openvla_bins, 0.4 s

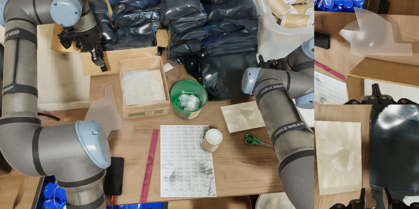R 425 -80 968, -5 24 97, -19 -96 22, 30. L -203 -138 942, 23 73 64, -14 -63 77, 0. Camera 996, 0 -47 -88

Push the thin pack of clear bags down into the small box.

128 128 128 128 128 128 86 128 128 128 128 128 128 0
